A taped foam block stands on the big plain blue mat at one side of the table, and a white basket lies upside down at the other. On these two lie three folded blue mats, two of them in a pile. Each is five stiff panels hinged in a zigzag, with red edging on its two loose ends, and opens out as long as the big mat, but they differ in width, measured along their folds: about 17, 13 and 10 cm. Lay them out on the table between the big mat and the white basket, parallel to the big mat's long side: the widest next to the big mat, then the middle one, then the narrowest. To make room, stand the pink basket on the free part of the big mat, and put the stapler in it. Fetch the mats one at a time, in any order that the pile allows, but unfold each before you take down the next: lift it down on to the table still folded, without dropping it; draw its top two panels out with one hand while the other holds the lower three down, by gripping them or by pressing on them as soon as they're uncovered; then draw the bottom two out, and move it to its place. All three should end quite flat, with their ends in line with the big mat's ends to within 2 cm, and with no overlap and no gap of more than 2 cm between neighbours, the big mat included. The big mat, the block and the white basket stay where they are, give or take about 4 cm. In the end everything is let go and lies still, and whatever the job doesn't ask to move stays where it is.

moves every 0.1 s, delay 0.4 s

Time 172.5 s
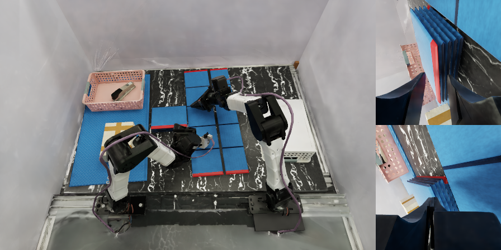C559 R492728416435562545550579465000 L475729385500540592500592460029

L502500496
L501501497
hold
hold
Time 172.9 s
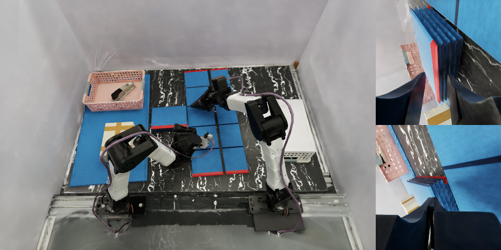C559 R492728416435562545550579465000 L476729385500539592501592461029

hold
hold
R505500494500502500500 L495500501500498501500
R509500488501503500500 L490499503501496500500
